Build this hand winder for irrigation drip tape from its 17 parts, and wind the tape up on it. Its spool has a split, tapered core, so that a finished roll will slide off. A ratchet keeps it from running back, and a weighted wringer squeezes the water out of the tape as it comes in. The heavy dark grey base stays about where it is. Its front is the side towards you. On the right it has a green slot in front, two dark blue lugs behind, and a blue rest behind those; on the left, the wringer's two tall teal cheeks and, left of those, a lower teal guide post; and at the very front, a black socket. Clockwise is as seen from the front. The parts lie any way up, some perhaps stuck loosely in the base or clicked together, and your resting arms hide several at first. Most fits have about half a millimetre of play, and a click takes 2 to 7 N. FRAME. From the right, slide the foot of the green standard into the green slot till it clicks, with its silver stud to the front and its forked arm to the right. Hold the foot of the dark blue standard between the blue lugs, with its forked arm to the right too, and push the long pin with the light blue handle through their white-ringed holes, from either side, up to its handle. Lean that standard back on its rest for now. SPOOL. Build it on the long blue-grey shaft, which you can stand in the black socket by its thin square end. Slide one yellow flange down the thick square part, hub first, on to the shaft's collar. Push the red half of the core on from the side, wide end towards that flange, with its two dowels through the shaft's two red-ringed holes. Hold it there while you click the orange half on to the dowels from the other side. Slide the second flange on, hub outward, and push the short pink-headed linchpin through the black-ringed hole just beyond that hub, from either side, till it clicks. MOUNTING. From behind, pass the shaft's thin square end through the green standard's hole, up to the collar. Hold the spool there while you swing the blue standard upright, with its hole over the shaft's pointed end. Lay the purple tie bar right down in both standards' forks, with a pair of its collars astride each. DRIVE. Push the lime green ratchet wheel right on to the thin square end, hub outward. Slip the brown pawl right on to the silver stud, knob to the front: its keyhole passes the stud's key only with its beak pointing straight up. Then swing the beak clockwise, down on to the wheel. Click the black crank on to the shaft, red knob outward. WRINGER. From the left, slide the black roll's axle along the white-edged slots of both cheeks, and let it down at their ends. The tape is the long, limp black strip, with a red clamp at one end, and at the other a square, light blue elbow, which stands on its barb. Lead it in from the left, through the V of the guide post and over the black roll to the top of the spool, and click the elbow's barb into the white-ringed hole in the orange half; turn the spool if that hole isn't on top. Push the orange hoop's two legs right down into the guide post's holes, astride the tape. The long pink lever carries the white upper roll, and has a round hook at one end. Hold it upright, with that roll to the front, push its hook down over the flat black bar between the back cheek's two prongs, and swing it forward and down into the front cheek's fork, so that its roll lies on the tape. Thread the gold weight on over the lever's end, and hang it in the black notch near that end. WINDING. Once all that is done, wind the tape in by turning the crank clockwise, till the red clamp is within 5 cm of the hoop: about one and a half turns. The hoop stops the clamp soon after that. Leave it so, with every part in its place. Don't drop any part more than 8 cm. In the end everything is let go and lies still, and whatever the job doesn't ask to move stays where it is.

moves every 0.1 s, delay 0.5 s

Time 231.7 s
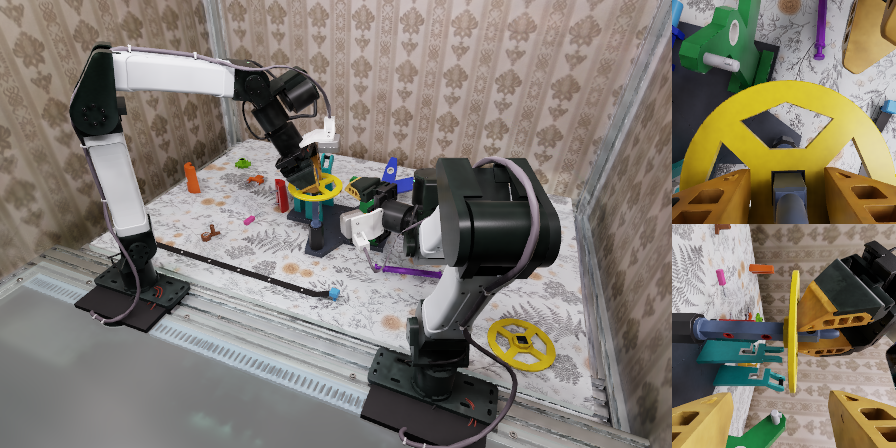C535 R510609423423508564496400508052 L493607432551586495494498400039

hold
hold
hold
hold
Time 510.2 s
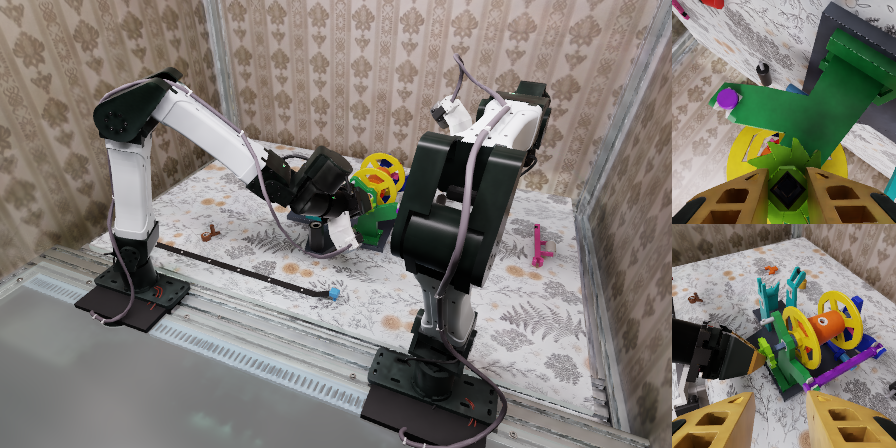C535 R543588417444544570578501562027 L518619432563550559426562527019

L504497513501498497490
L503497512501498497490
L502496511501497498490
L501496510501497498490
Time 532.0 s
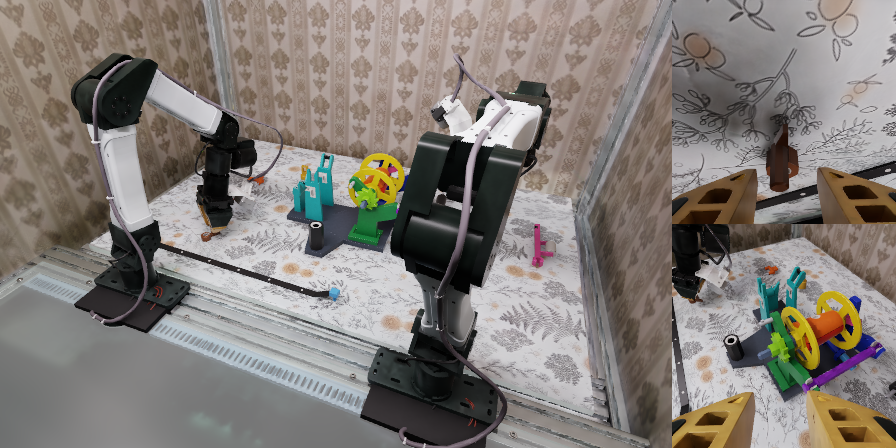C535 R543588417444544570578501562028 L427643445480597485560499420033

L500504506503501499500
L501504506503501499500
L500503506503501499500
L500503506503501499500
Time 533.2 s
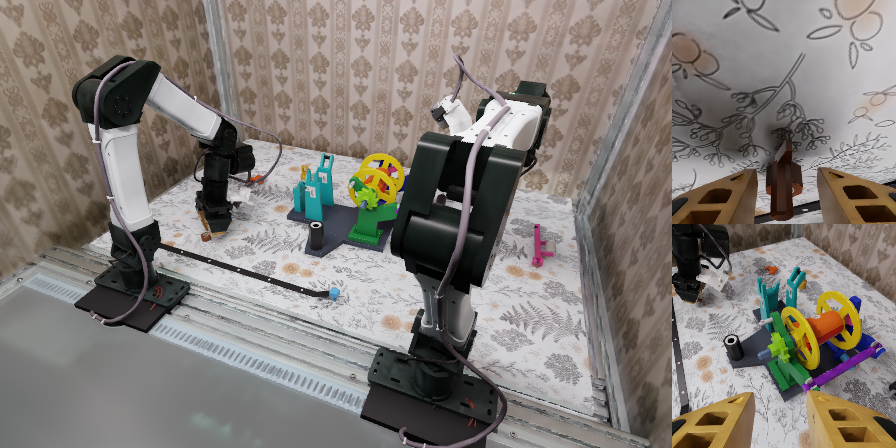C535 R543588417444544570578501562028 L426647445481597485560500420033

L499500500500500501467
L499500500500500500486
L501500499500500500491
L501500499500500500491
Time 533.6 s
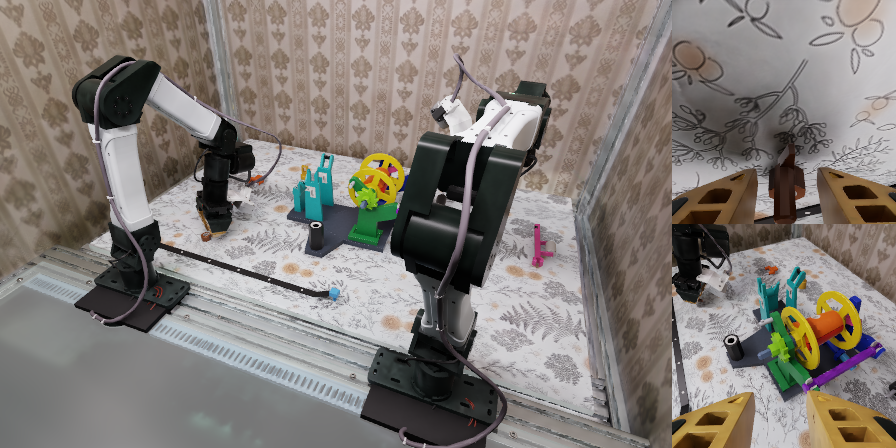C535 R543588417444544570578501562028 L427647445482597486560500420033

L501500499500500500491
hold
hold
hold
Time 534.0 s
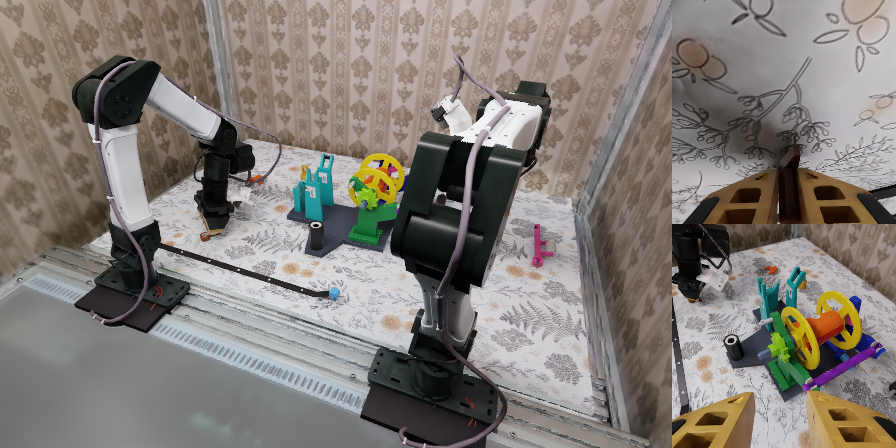C535 R543588417444544570578501562028 L426647445481597487560501420010

hold
L499489496498498500491
L498477493497497500491
L508463497503496496491
L520449503510495492491
L531450504516493488491
L538459498518492486491
L539470490516491485491
L541476489516489484491
L543479491517488482491
L545480493519487481491
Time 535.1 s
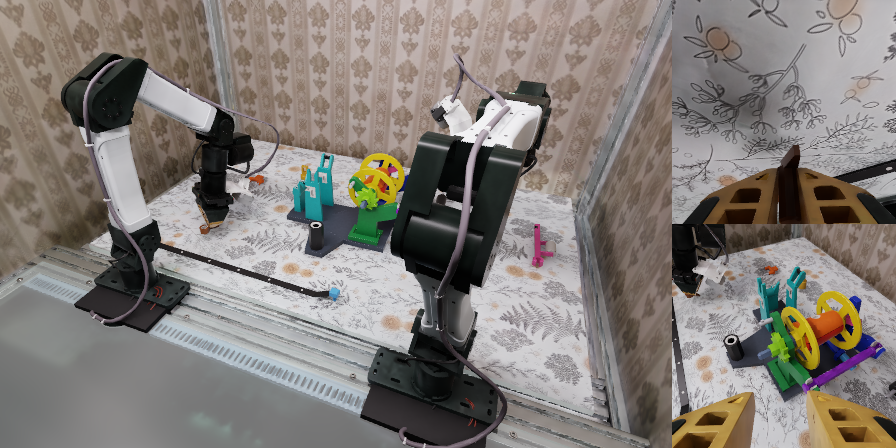C535 R543588417444544570578501562028 L428639446484598492561504421010

L546479497520486479491
L545477500522485479491
L546477503523485479491
L547477503523485479491
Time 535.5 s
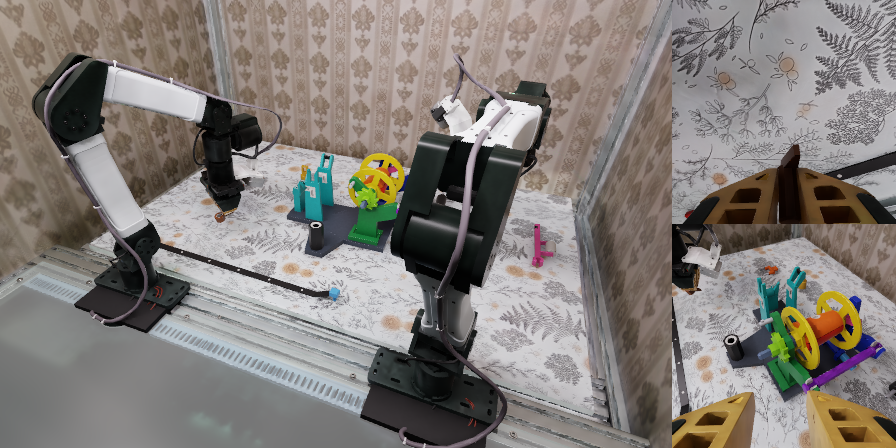C535 R543588417444544570578501562028 L439631443496599509564510424010

L547474504523485477491
L548471505523484476491
L548468505523484474491
L549467504523484474491
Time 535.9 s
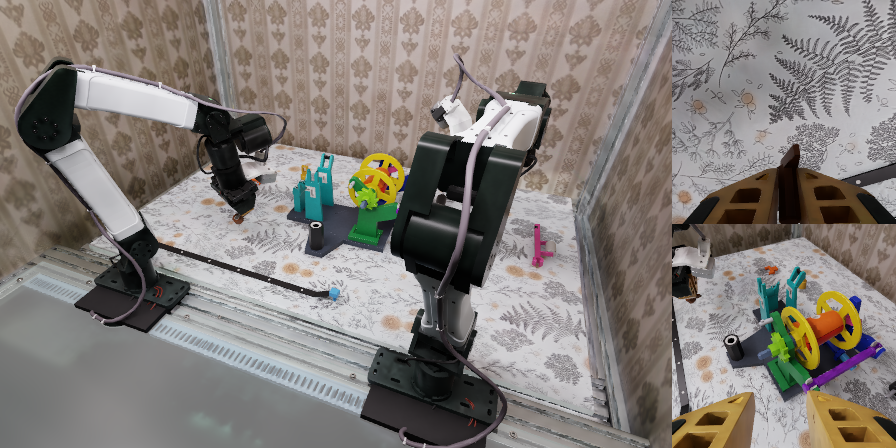C535 R543588417444544570578501562028 L451627437509596525570512430010

L549468503523485474491
L549468503523485475491
L550465503523485473491
L552460502523485471491
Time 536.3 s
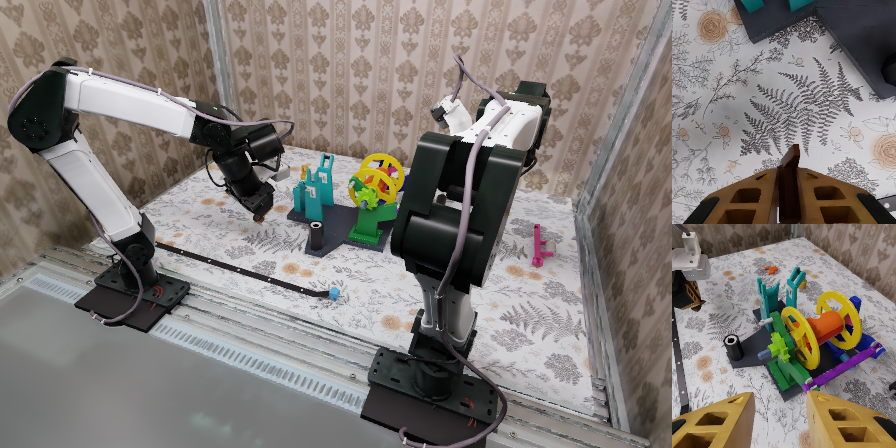C535 R543588417444544570578501562028 L463624433520588543576514437010

L554456501523486470491
L554454499523486469491
L553454498522487469491
L550455497521488470491
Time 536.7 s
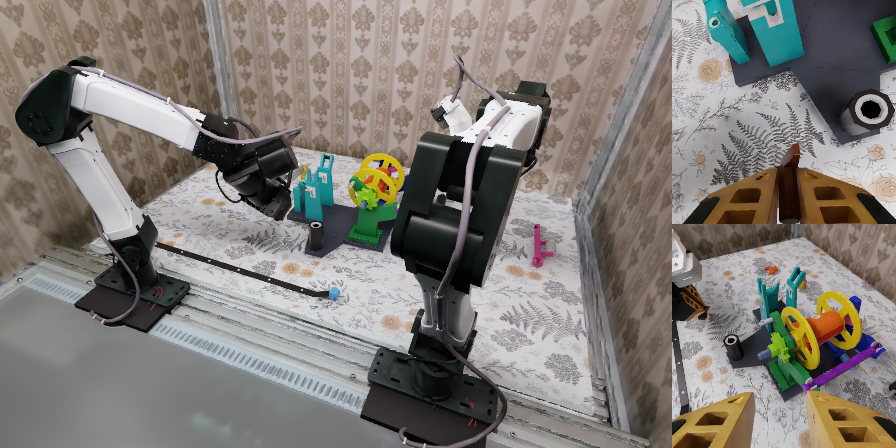C535 R543588417444544570578501562028 L474622430527575561582514445010

L538460499516490474491
L535463499514491477491
L532466500513492479491
L534470498512493480491
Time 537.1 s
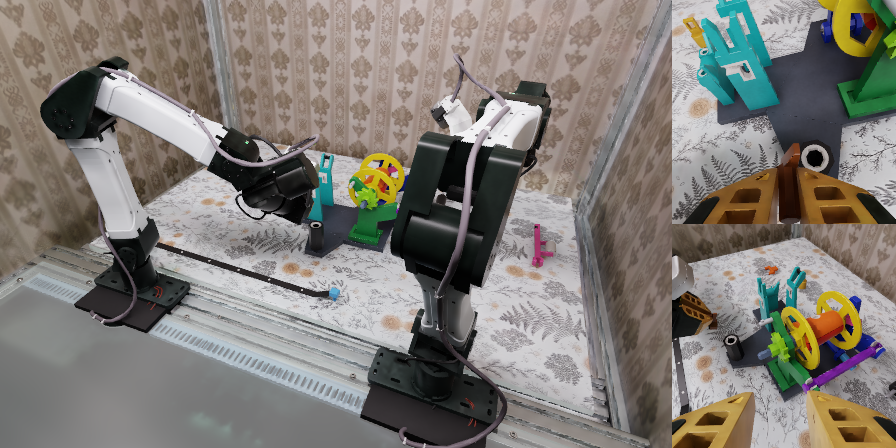C535 R543588417444544570578501562028 L488618428533556576588511453010

L525474498509494483491
L521476502507496486491
L518477506506496489491
L518479508505497490491
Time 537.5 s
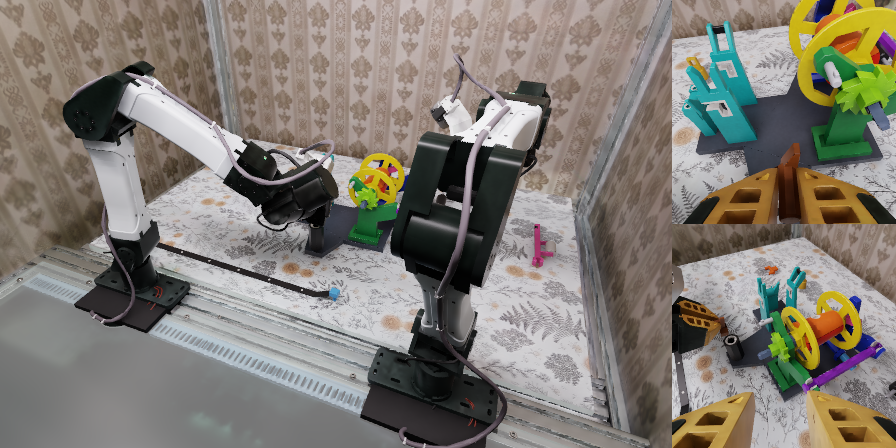C535 R543588417444544570578501562028 L498614427536539585591505459010

L516482507504497492491
L514481509504497492491
L512481512504496492491
L512481512504496492492
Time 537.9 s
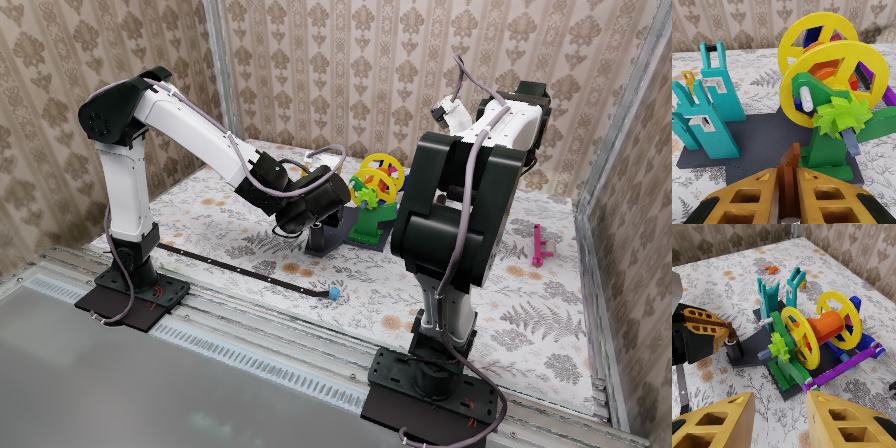C535 R543588417444544570578501562028 L504613427536530588592499462009

L510482512504496493491
L509483511503496493492
L507483509503496493491
L507484507503496493491
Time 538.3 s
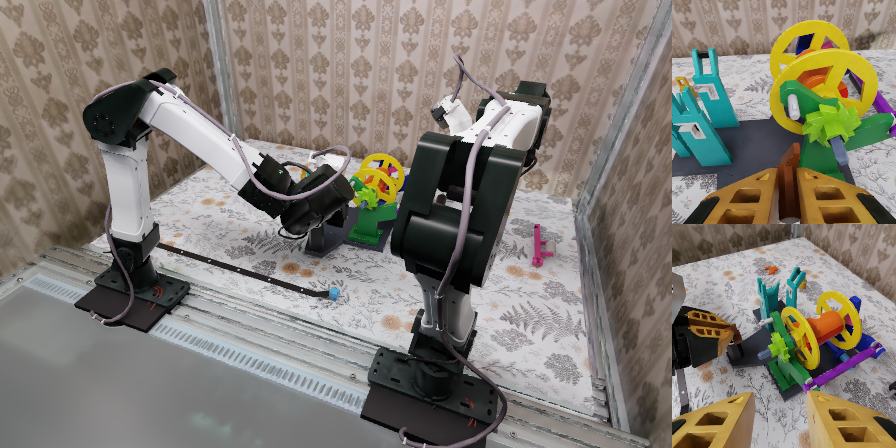C535 R543588417444544570578501562028 L506612427537528588592499461009

L507484505503497493491
L507485505502497493491
L506485505502497494492
L506486505502497494492
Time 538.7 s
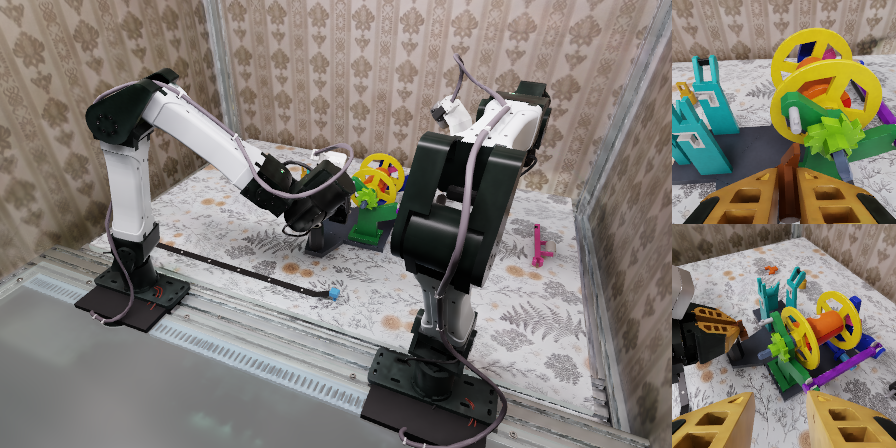C535 R543588417444544570578501562028 L507612430537527589593499462009

L506486504502497494492
L504489503502497495491
L502494501501498497491
L500498501
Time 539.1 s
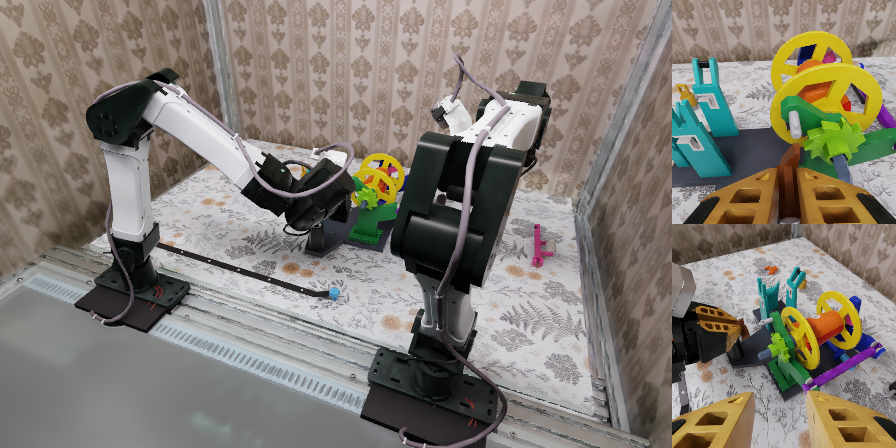C535 R543588417444544570578501562028 L507611430537526589593499462009

hold
hold
hold
L503501500499501500491
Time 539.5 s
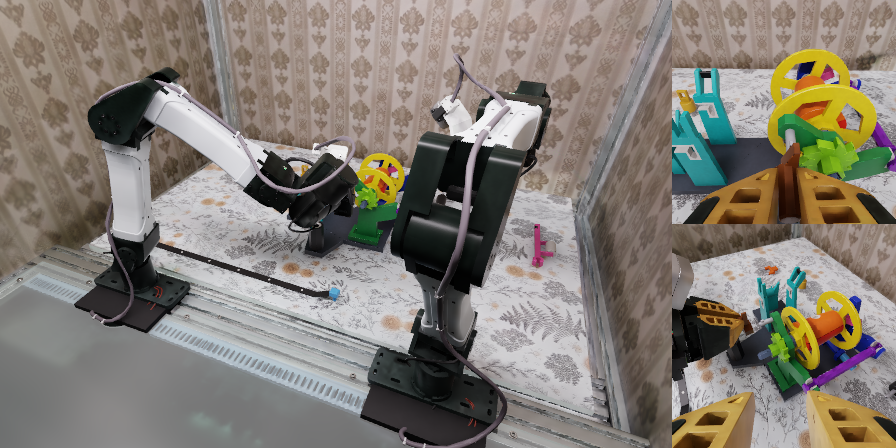C535 R543588417444544570578501562028 L509608431536523591593495465009

L505502501498502499492
L505502503
L504503504
L505504501498503500492
L506504498498504500492
L507505498497505501492
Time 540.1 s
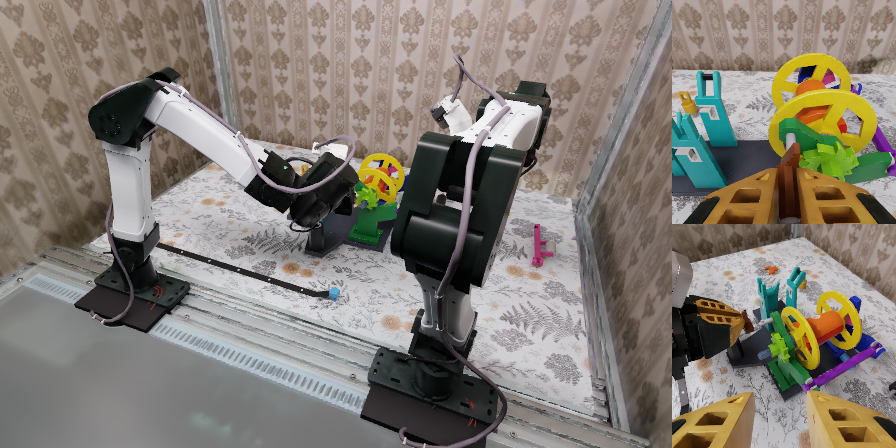C535 R543588417444544570578501562028 L509608431535522591594494465009

L507505499497504501491
L507506501497504501492
L508505501498504501492
L507505501498504501492
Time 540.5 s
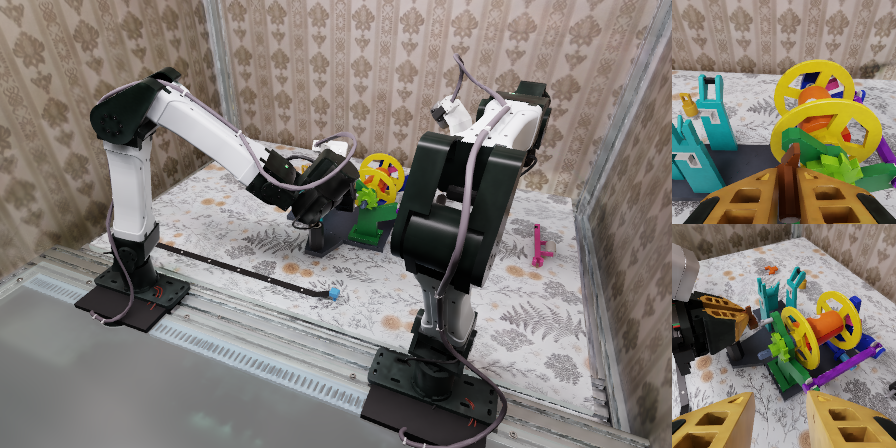C535 R543588417444544570578501562028 L509607433534521592594493467009

L506504502498504501492
L505504501498504501492
L505504500497504501492
L505504500497503500492
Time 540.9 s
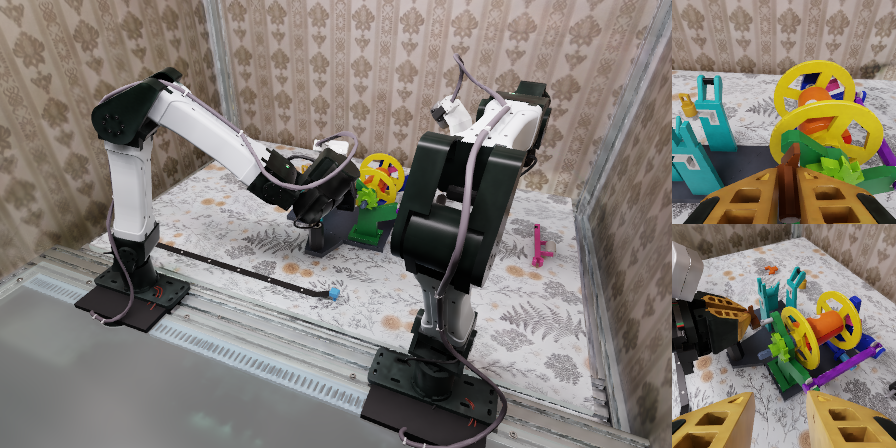C535 R543588417444544570578501562028 L510607434534521592594493467009

L504504500497503500492
L504504501497503500492
L504504501497503500492
L504504500497503500492
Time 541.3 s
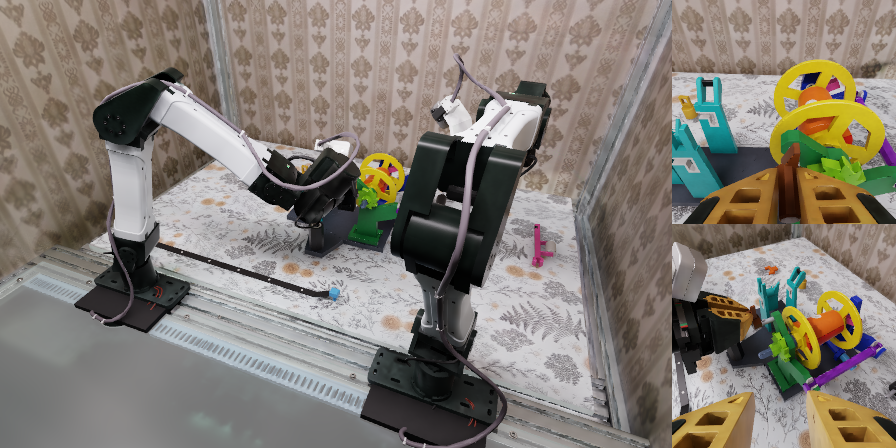C535 R543588417444544570578501562028 L510607435534521592594494467009

L503503501
L501502501
hold
L499500498
L499500498
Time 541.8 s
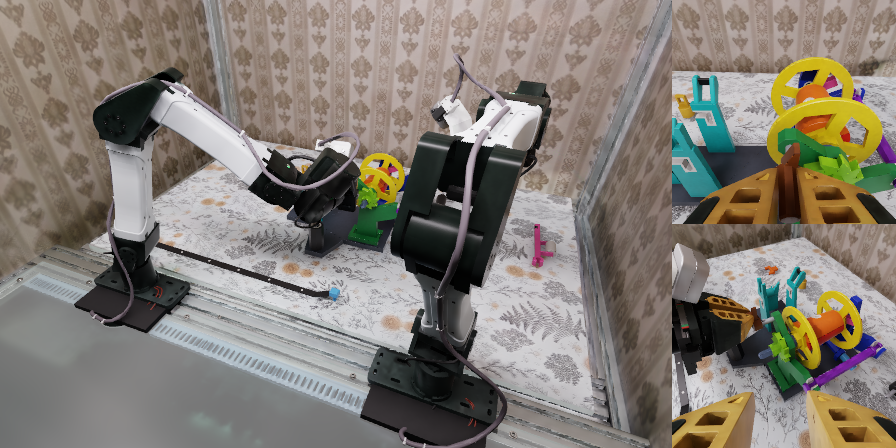C535 R543588417444544570578501562028 L510608435535523591594494465009

L499500498
L499500498
L499500498
L499500498
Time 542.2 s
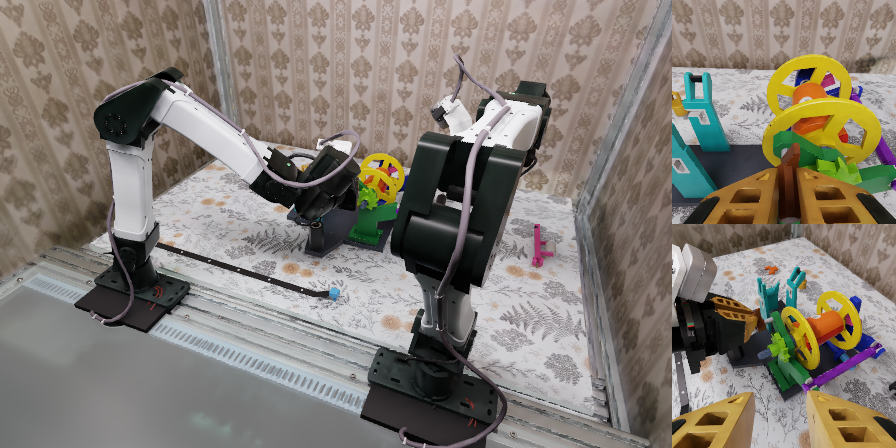C535 R543588417444544570578501562028 L511608435537524590593493464009

L499500498
hold
hold
L498500500
L498500500
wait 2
L498500500
hold
L500500501
L502499503501500499492
L502499504
L503499506
L504499506
L505499507
L506499509
L507499510
L506499511500499497492
L505499512
L504499512
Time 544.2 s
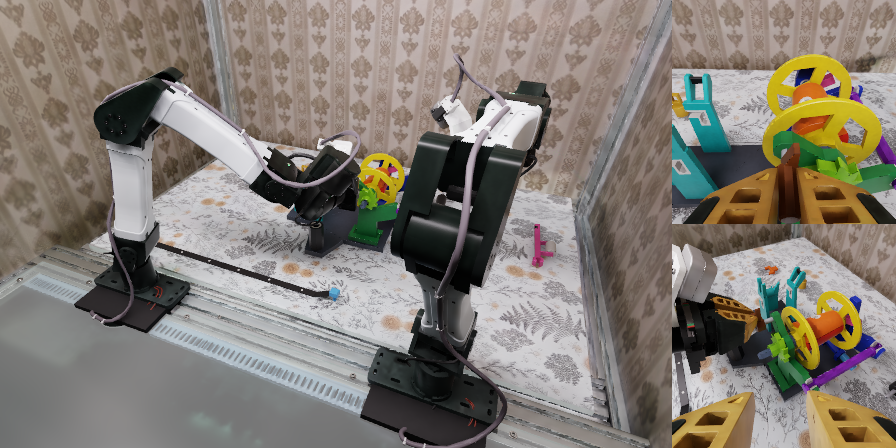C535 R543588417444544570578501562028 L511608435537524590593494464009

L504498512
L504498511501498498492
L503498511501498498492
L503498511501498498492
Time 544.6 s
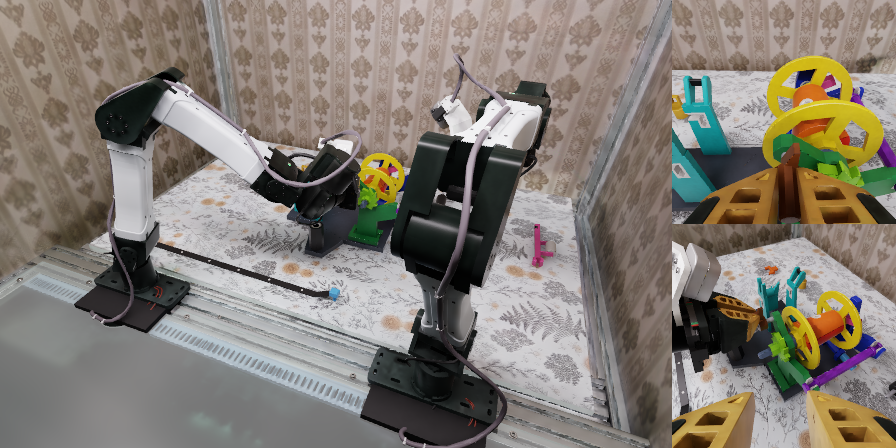C535 R543588417444544570578501562028 L512608436537524590593494464009

L503497512501498498492
L502497512501497498492
L502497513501497498492
L502497513501497498492
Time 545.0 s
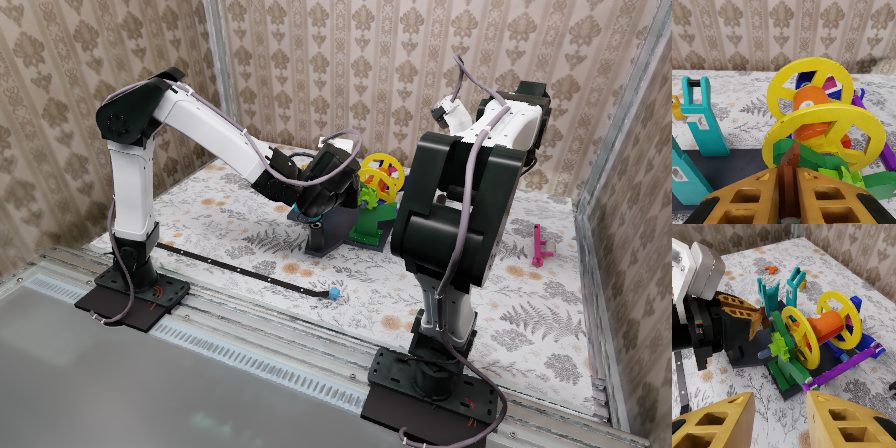C535 R543588417444544570578501562028 L512608437537524590593494464009

L501497513501497498492
L501496514501497498492
L501496514501497497492
L501496515501496497492
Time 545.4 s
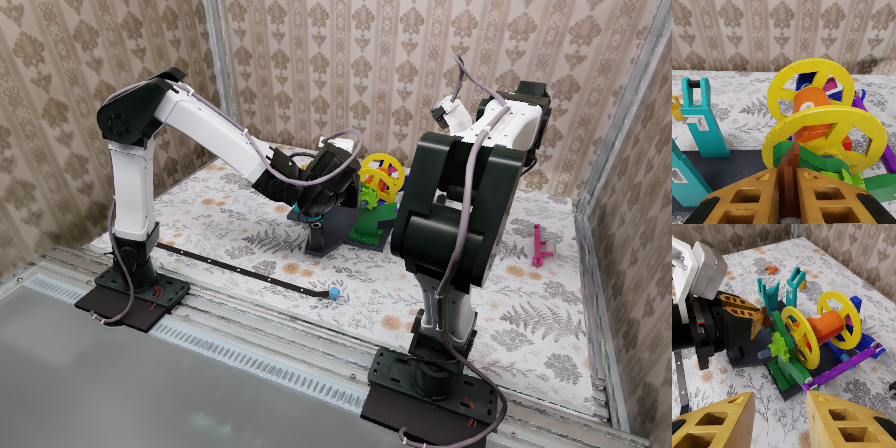C535 R543588417444544570578501562028 L512608438537524590593494464009

L500496515502496498492
L500495515502496498492
L500495515502496498492
L499495516502496497492
L499495516502495497492
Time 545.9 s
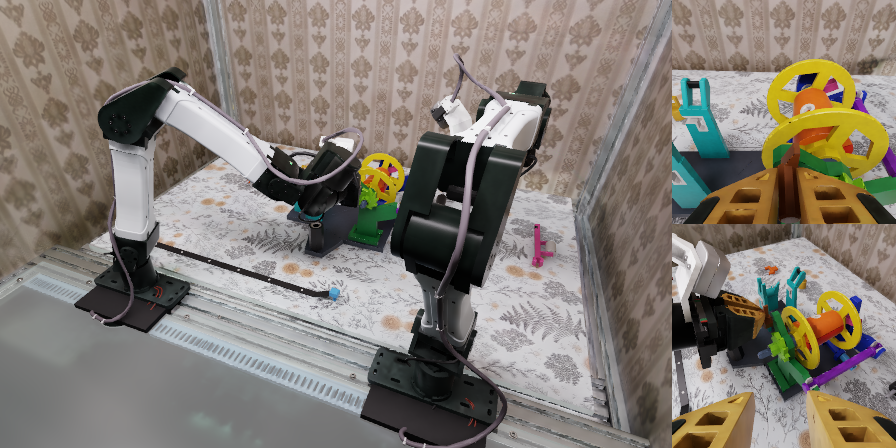C535 R543588417444544570578501562028 L512608439536524590593493464009

L499495516502495497492
L498494516502495497492
L498495517502495498492
L497495518502495498492
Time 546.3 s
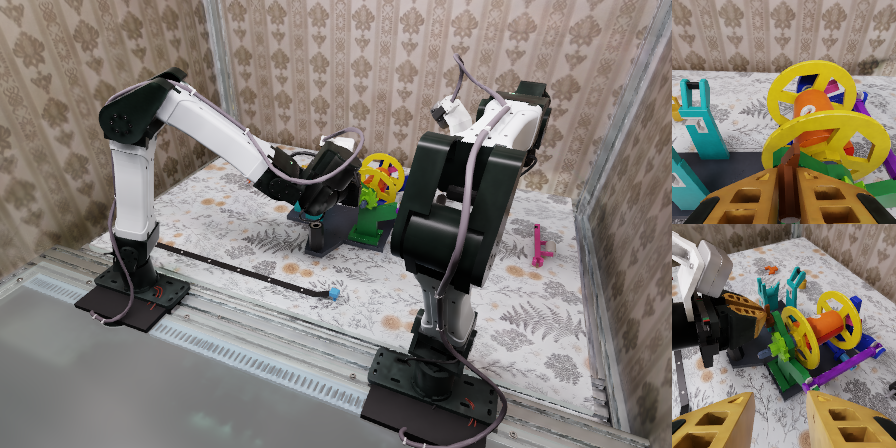C535 R543588417444544570578501562028 L512608439536524590593493464009

L497495517502495498492
L497495517502495498492
L500500500500500500492
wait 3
L499501502502499507492
L498501502504499514492
L499501501506499519492
L500501501508499522492
L500501502510498523492
L500501502510498524492
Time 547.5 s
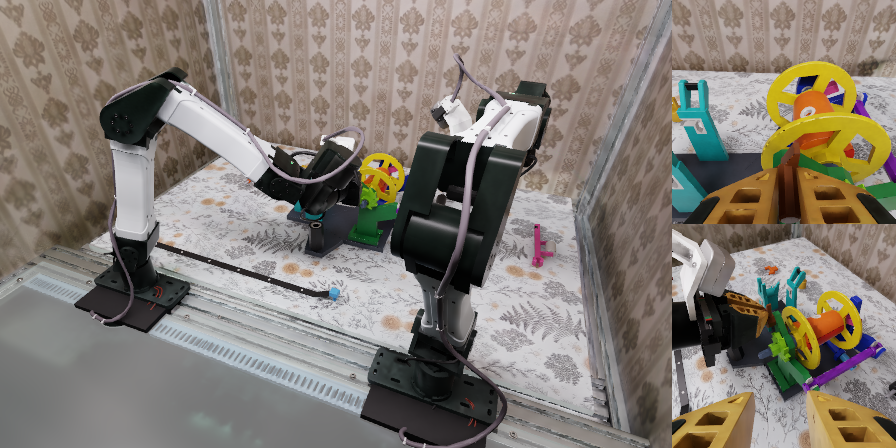C535 R543588417444544570578501562028 L513608440536524590593493464009

L500501502510498524492
L500501501510498524492
L500501501510498523492
L500501501511499523492
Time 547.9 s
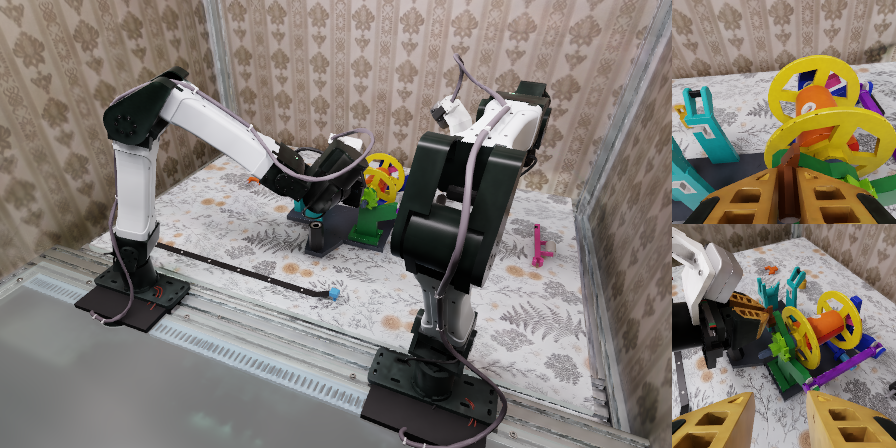C535 R543588417444544570578501562028 L513608440534526590593507463009

L501501502511499523492
L501501501511499523492
L501501501510498524492
L501501501510498524492
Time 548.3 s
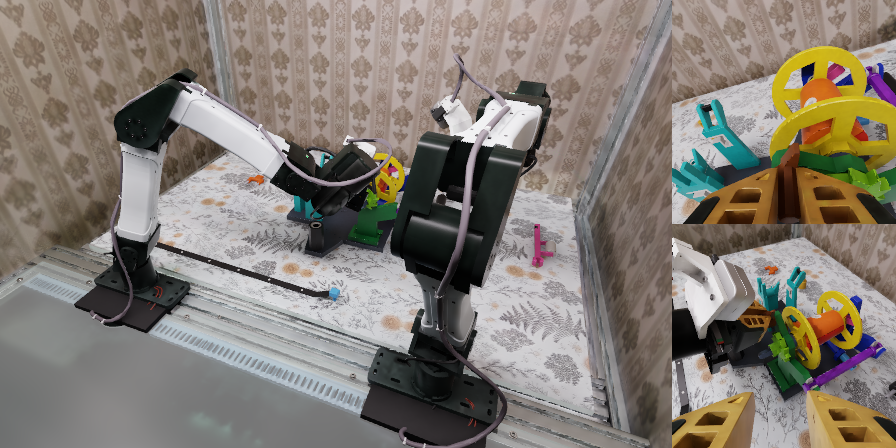C535 R543588417444544570578501562028 L514608439528526593589530465009

L501501501510498523492
L502501501510499522492
L502501501510499522492
L502501501510499522492
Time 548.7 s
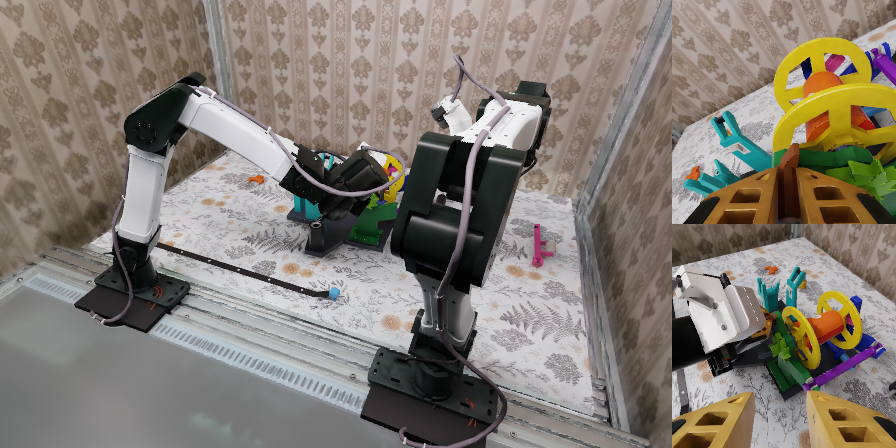C535 R543588417444544570578501562028 L514609439524523594581550468009

L503501501510499521492
L504501501510499520492
L504502500509499520492
L504504500508499520492
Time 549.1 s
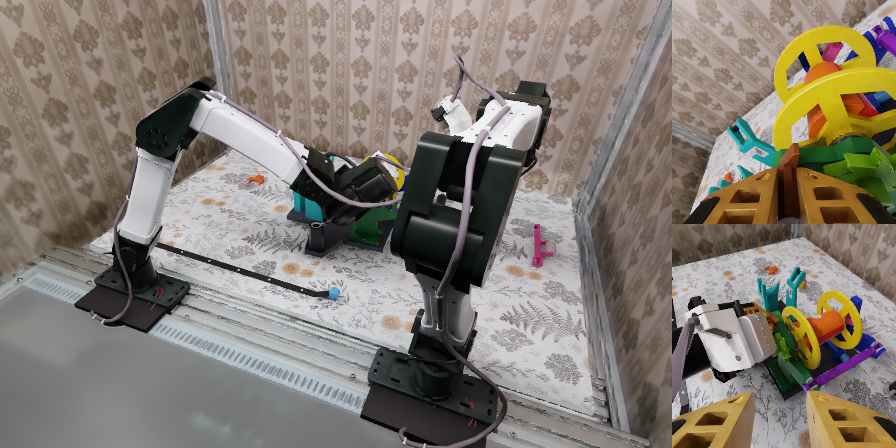C535 R543588417444544570578501562028 L515609439519520596568568472009

L503503500506499514492
L502502500504500509492
L502502500502500504492
L502502501
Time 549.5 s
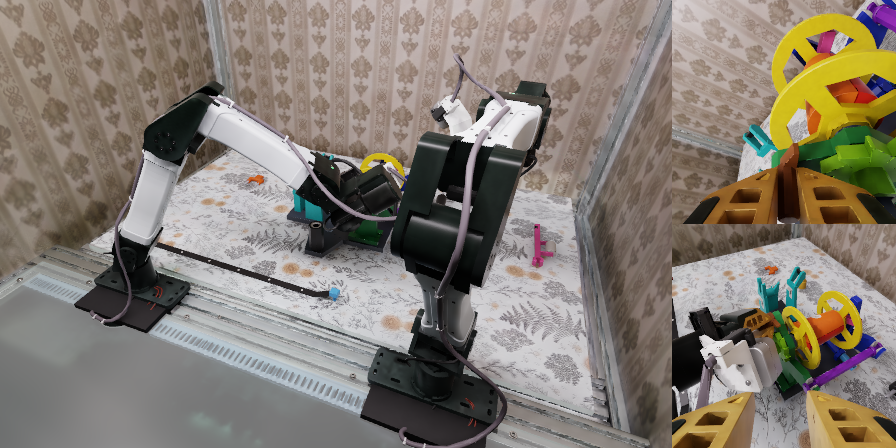C535 R543588417444544570578501562028 L515610439516516597552582478009

L502502501
L502502500
L502501500
L502501500
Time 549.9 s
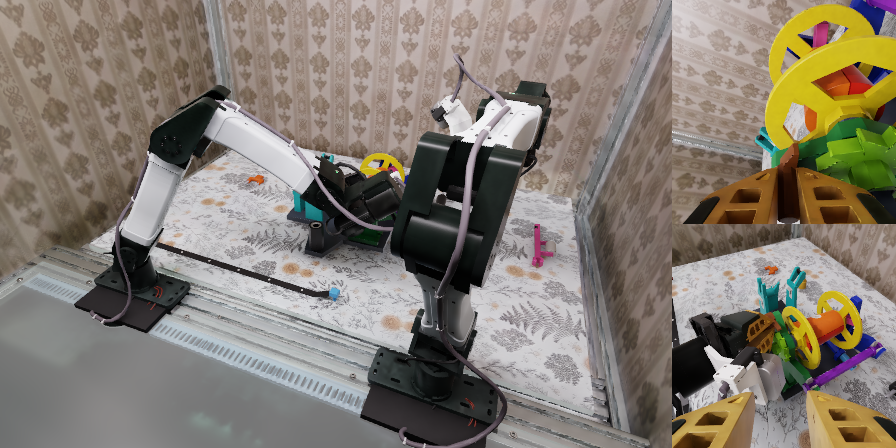C535 R543588417444544570578501562028 L516610439514513598540590482009

L502501500
L502501500
L502501500
L502501500
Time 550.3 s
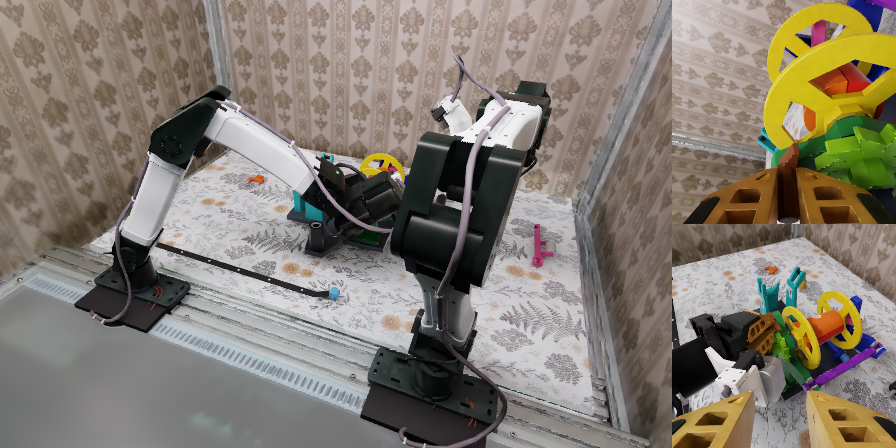C535 R543588417444544570578501562028 L516610439514513598538591483009

hold
hold
hold
L500500500500500500492
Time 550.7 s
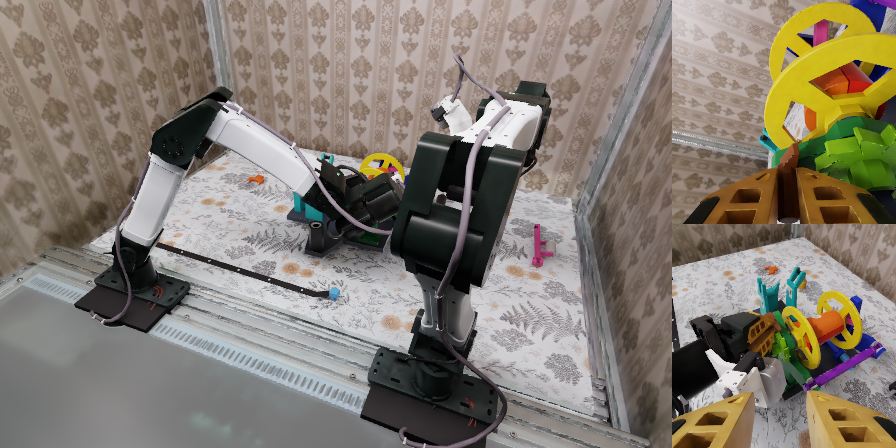C535 R543588417444544570578501562028 L516610439513512598538591484009

hold
hold
hold
L500500500500500500514
L500500500500500500509
L500500500500500500507
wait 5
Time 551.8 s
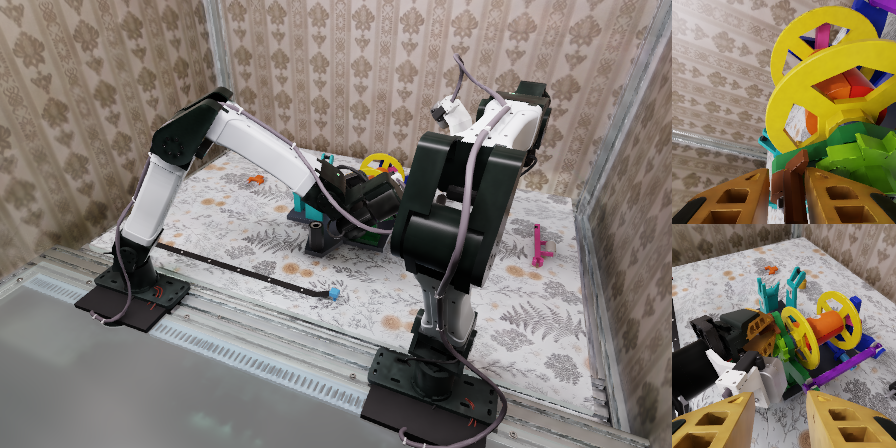C535 R543588417444544570578501562028 L516610439513511598540590484019

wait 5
L497500497500500502500
L495500494501499503500
L496499491
L497498491
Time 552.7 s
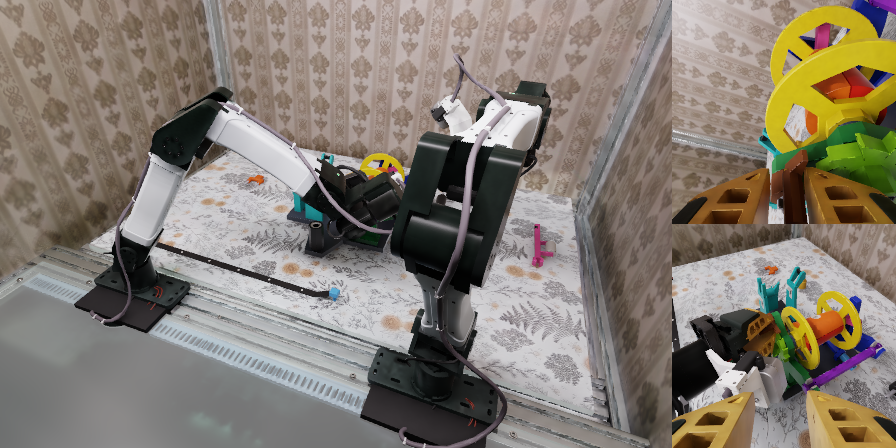C535 R543588417444544570578501562028 L516610439513511598540590484019

L496497488
L496496487
L496495487
L495495488501500499500
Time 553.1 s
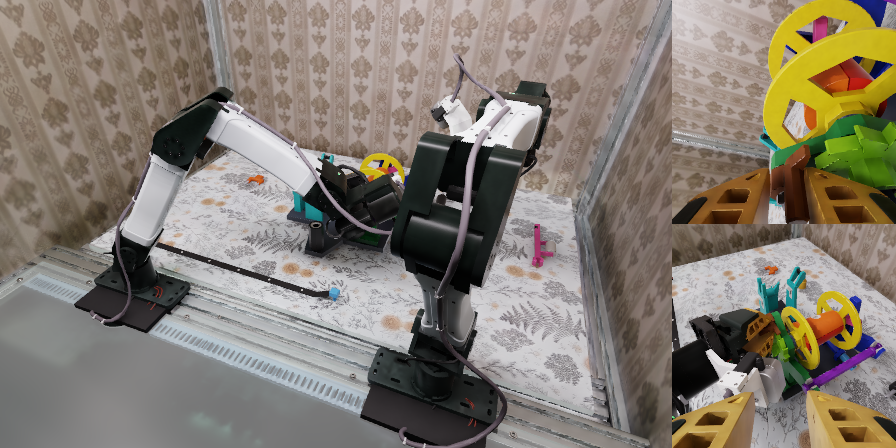C535 R543588417444544570578501562028 L515611439512512599537592484019

L495495488
L495494488
L495495488
L495495488
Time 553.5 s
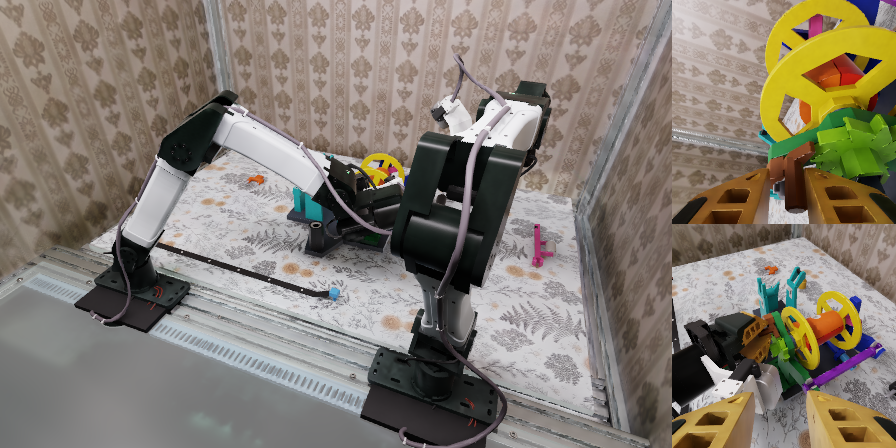C535 R543588417444544570578501562028 L515611436512513599536592484019

L495495489
L495495489
L497495488502501498500
L498495488502501497500
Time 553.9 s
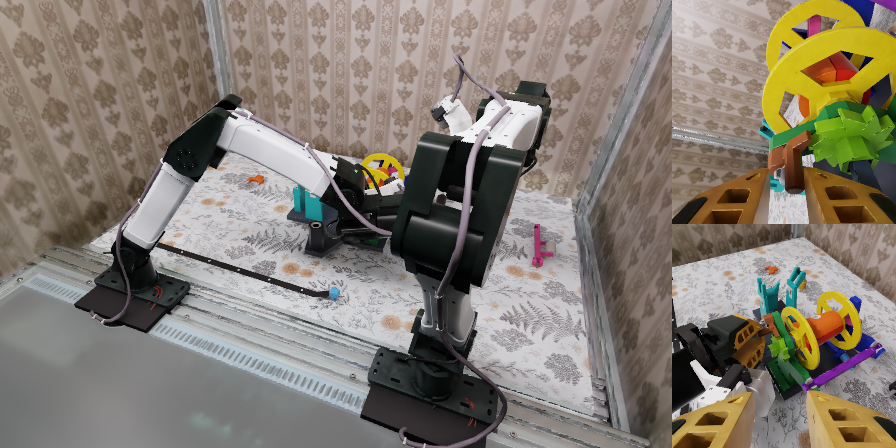C535 R543588417444544570578501562028 L515610434511513598537592483019

L499495490502501497500
L499495493
L498495496
L498495497
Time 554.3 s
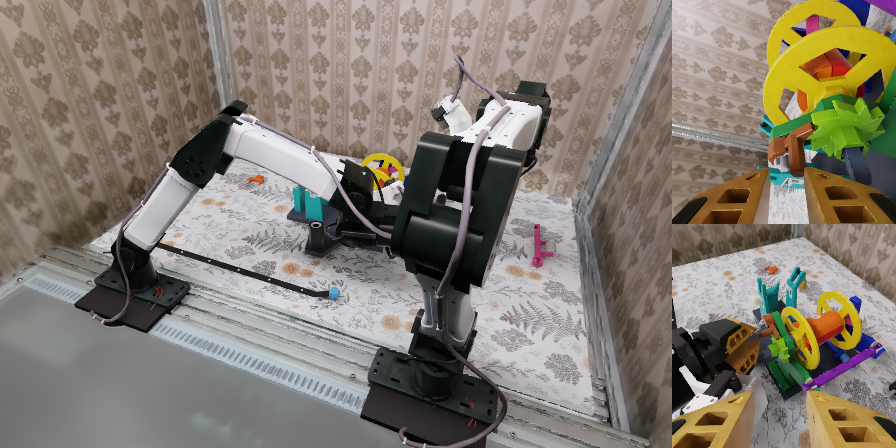C535 R543588417444544570578501562028 L515610431511513598537591483019

L499495497
L499495497
L500495497
L500496497
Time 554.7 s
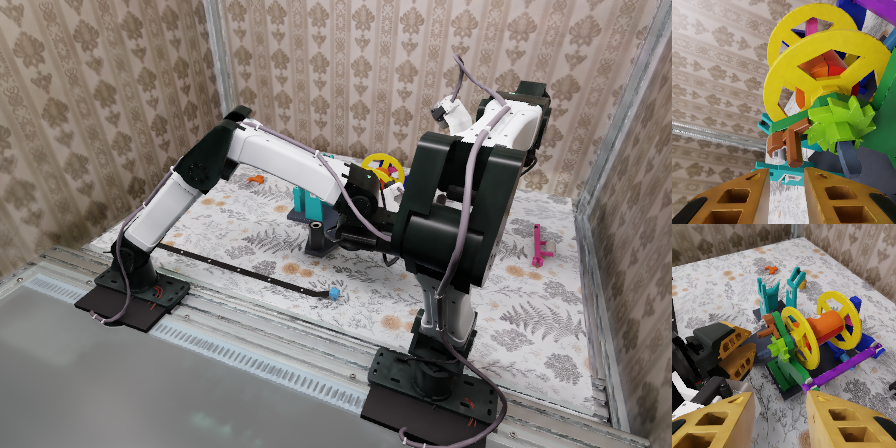C535 R543588417444544570578501562028 L515610429511513598539590483019

L500497498
hold
hold
hold
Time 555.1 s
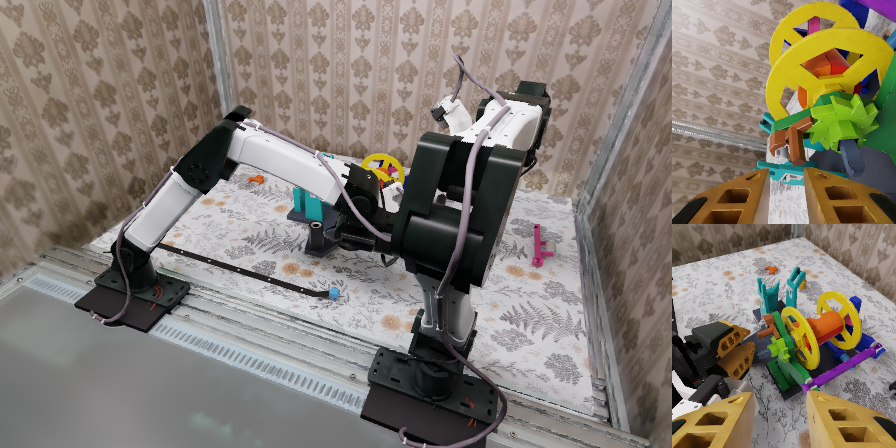C535 R543588417444544570578501562028 L514610429511512599540590484019

hold
hold
R501495493498499501500 L496495503499500497500
R501490487495499503500 L492490505498500494500
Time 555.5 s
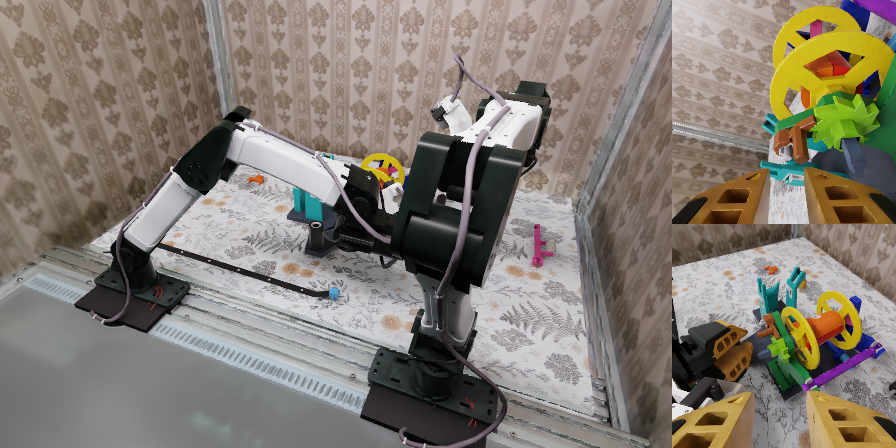C535 R543588417444544570578501562028 L514609428512511599539591485019

R512484489496501500500 L484486508497501494500
R522481493497503496500 L479477511496501493500
R527498498494506495500 L481472511495501491500
R529516502490508495500 L486476510494502490500
R526527503487508496500 L489487510494501492500
R527534505486510496518 L490494510492502494500
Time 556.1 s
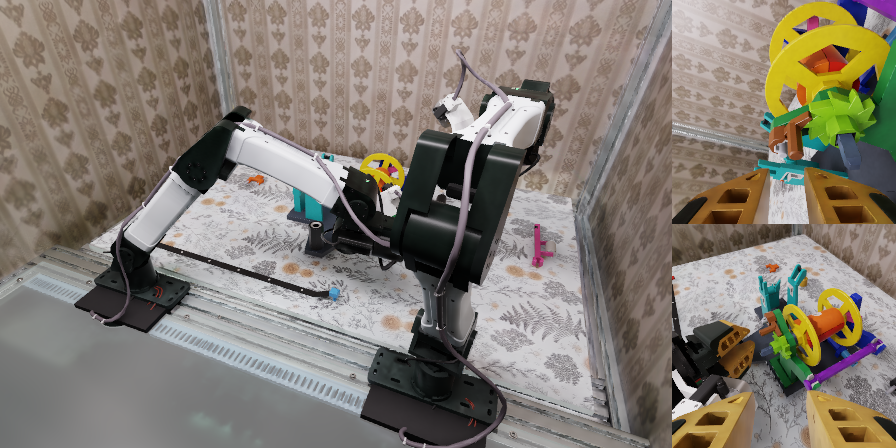C535 R544587415444545570579502562028 L513611428513511599538591485019

R528538506485512495518 L493495509491503494500
R528540506485512496510 L493495508490504494500
R531544508485514496500 L493492508489506492500
R533545508486515495500 L494491508488508491500
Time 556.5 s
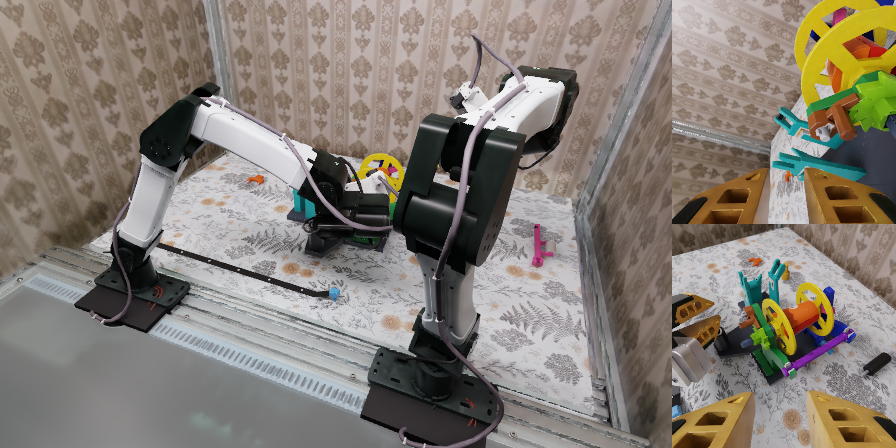C535 R553585416451550572583500556028 L506604430515511598541590483019

R532542507487515495500 L494492507488508491500
R533541507488516494500 L493491507486511490500
R534542506488517494500 L491491507484513490500
R531540505488516494500 L490492507485513490500
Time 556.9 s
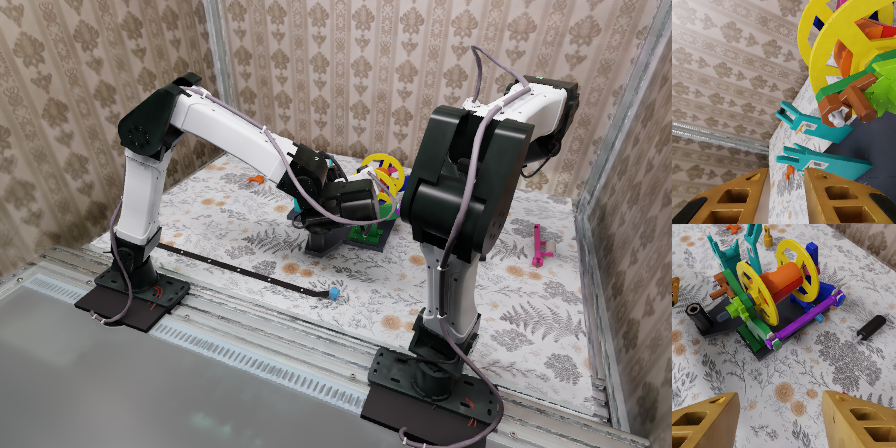C535 R559595417459561568587504549045 L503603431517515597541589479019

R533540504488517493500 L491489506484515488500
R534540503489518493500 L491490505483516488500
R531537502490517493500 L493493503484516489500
R531538500490518493500 L492491502483517489500
